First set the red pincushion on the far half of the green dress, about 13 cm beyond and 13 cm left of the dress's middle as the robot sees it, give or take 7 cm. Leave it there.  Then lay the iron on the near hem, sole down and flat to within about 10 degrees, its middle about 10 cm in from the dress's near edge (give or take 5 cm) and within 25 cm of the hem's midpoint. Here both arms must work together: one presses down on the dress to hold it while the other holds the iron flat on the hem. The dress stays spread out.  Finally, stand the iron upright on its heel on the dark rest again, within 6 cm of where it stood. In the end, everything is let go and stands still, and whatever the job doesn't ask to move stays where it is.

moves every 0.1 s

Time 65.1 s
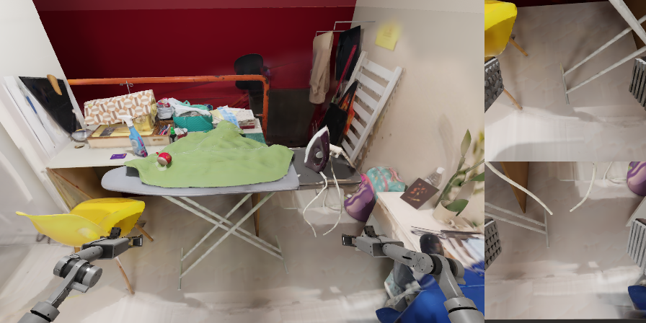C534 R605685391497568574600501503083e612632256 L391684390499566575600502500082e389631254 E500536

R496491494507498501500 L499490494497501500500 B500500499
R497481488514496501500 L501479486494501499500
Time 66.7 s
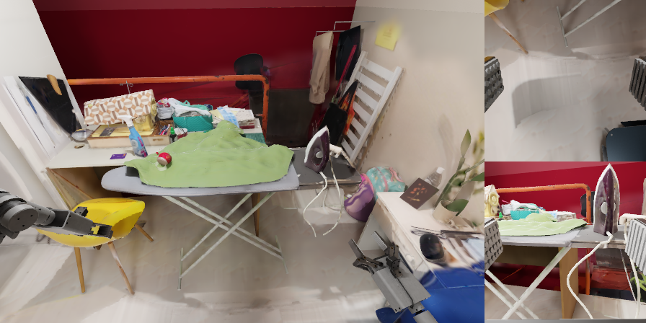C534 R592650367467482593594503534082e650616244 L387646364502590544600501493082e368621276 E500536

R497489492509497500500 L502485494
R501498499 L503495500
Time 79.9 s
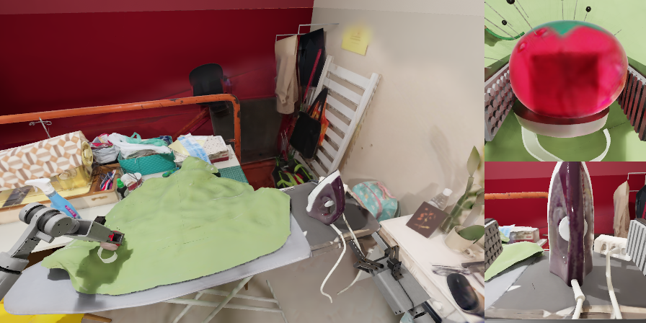C535 R592649366467478592594501535082e648617244 L389668375504590543600500490058e371624274 E500536

L500500500500500500495
L499486503500500500507
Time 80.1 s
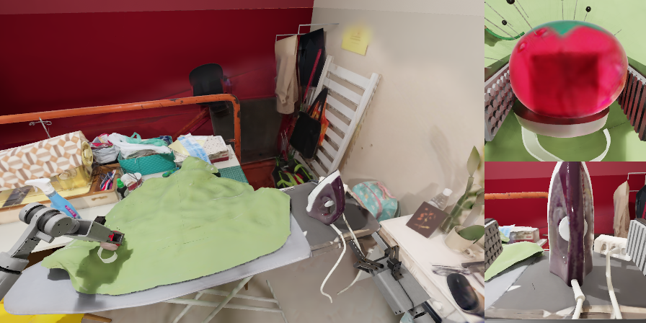C535 R592649366466478592594501535082e648617244 L389668375504590543599500490058e371624275 E500536

L498473506
L499467508
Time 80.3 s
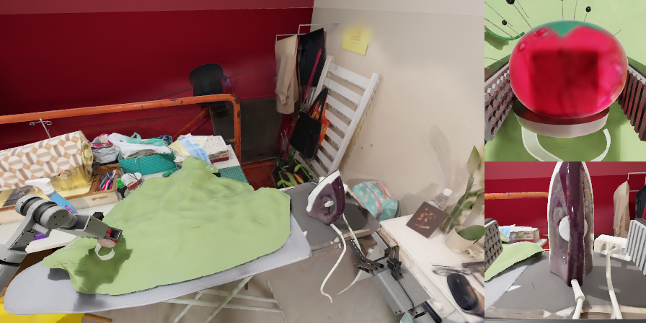C535 R592649366467478592594501535082e648617244 L389662376504591542599500490058e370622279 E500536

L498467509
L499481506
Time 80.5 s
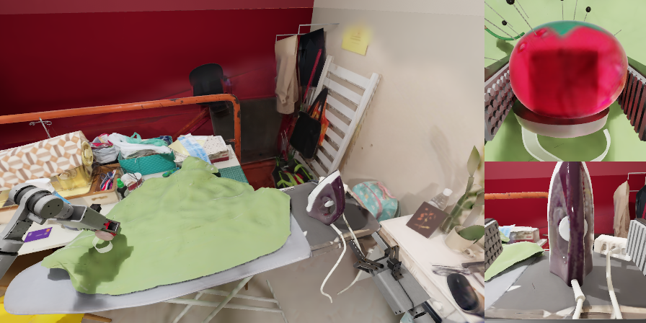C535 R592649366467478592594501535082e648617244 L388656378504590543599500490058e369621283 E500536

L500495503
hold
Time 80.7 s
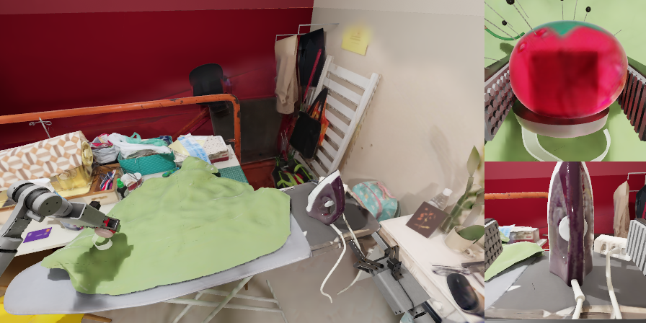C535 R592649366467478592594501535082e648617244 L388655378504590543599500490058e369620284 E500536

hold
R498503509501500501500 L504501514
R497505518502499501500 L508502529502500500500
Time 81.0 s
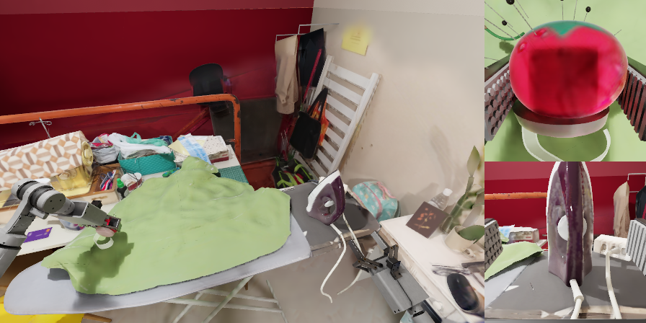C535 R592650368466477591594501535082e647618247 L389656382504590543600500490058e370620286 E500536

R497505521503499501500 L509501534
R497505521503499501500 L510501533502501499500
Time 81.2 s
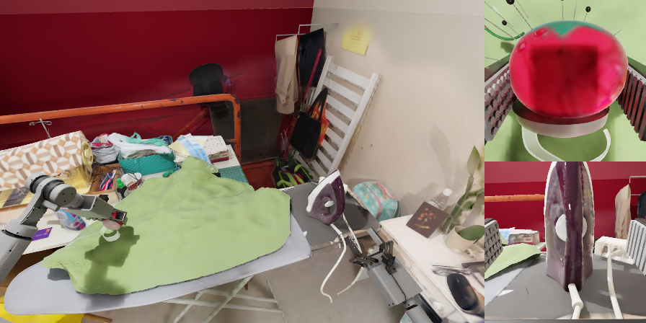C535 R591651372466475590593501536082e645620252 L391656389504589545600500490058e372618291 E500536

R496506521502499501500 L510500534
R496506521502499501500 L509502532501500500500
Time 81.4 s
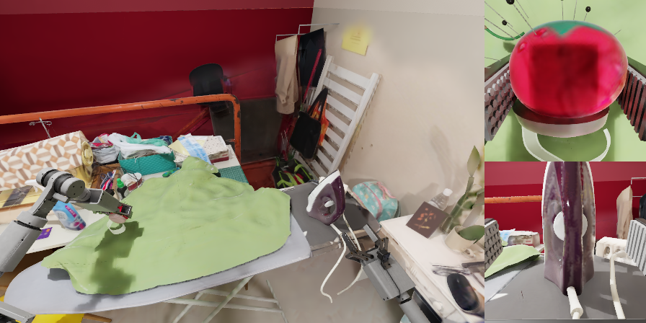C535 R591652376465473590593501537082e642621257 L392657396505589546600500490058e374617295 E500536

R496504521502499501500 L509502533
R496503521502499501500 L510503533502500500500
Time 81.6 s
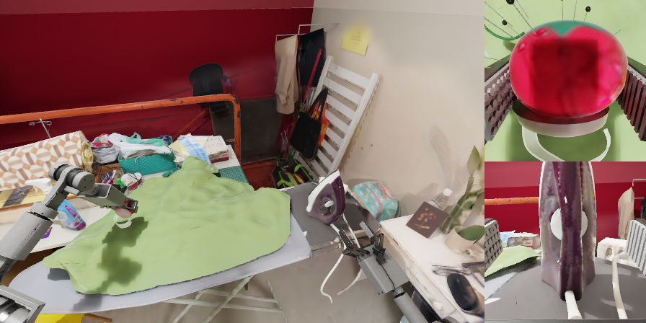C535 R590653381464471589593501538082e639622262 L394657404505588547600500490058e376615300 E500536

R496503518502499501500 L509502530
R494503519502499500496 L508506528
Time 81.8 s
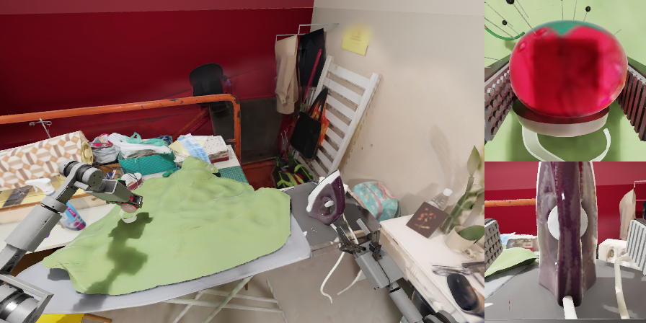C535 R589654385464470588592501538082e636623267 L396658410505588547600500490058e379613304 E500536

R494503521 L509509531501500500500
R496501515 L507506522
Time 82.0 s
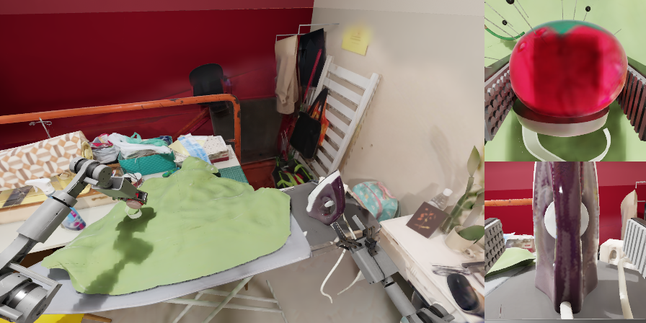C535 R588655389463469588592500539078e633624272 L398661416505587548600499491058e381611308 E500536

R495501513501500501500 L506508517
R494501514 L505512518
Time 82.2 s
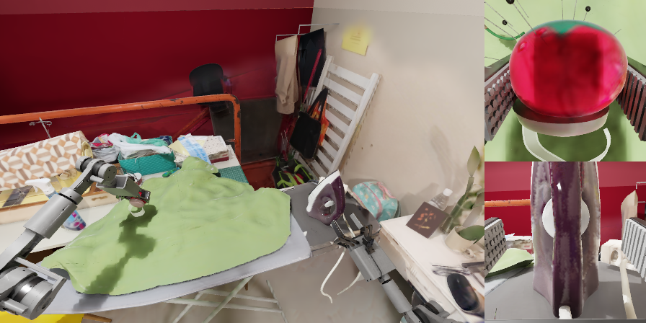C535 R587656391463469588592501539078e630624275 L399663420505587548600499491058e383609310 E500536

R494500513 L505511515501500500500
R497499507 L503506509
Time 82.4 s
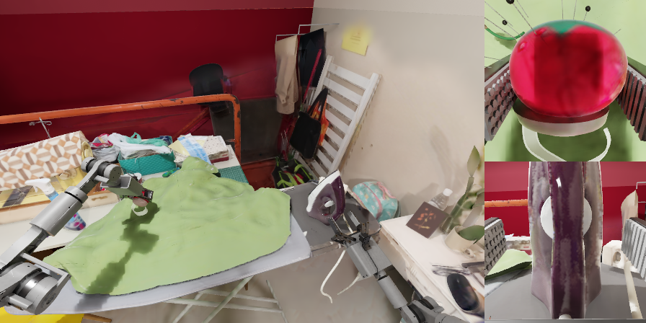C535 R586655394463468588592501539078e629624278 L399665423505587549600499491058e384608311 E500536

R497499506500500500495 L502506506
R497500507500500500495 L502508507
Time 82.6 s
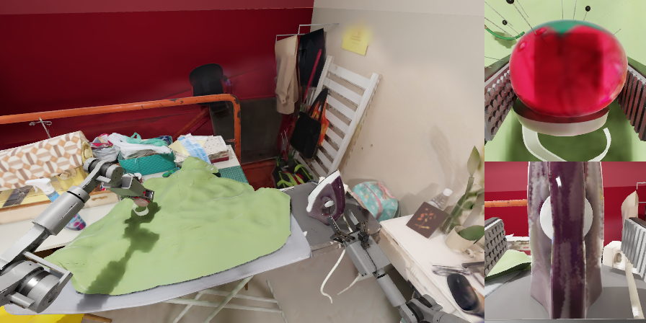C535 R585655395463469588592501539075e628624279 L400666424505587549600499491058e385608312 E500536

R497500506 L502507505
R498500505 L502505504
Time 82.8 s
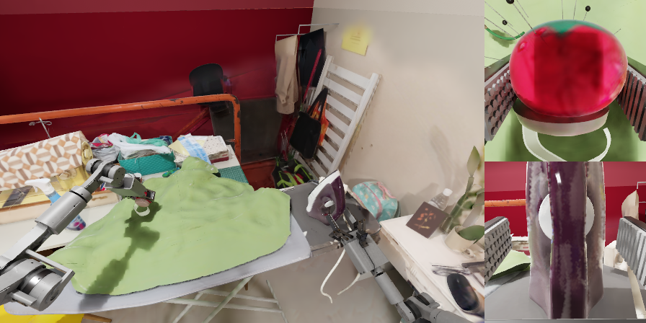C535 R585655396463468588592501539072e627624280 L400668425505587549600499491058e386608313 E500536

R498500504 L501505504
R498500503 L501504504
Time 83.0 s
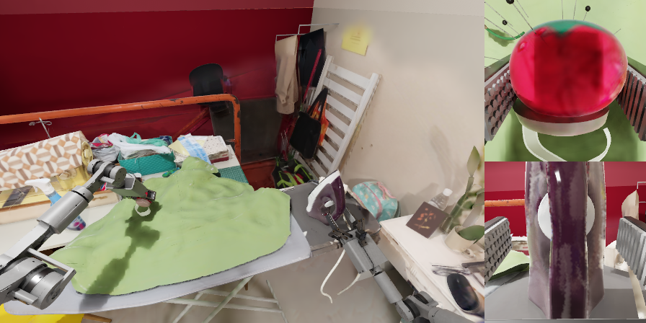C535 R584655397463468588592501539072e626623281 L400669426505587549600499491058e386607313 E500536

R499500503 L501504504
R499500503 L502504503
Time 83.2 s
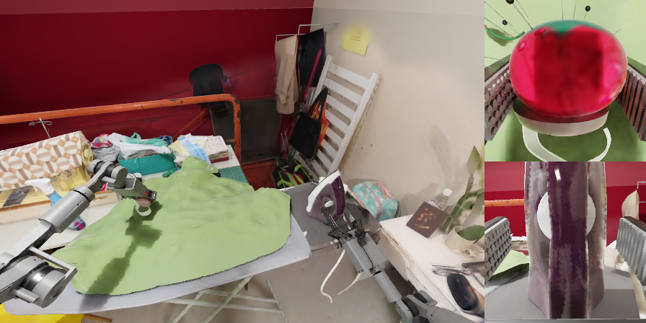C535 R584655398463468588592501539072e626623282 L400669427505587549600499491058e387607314 E500536

R498500504 L501503503
R499500502 L501502502
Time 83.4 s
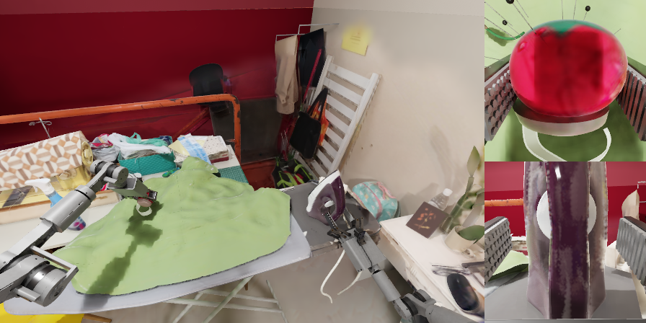C535 R584655398463468588592501539072e625623282 L401670427505587549600500491058e387607314 E500536

hold
hold
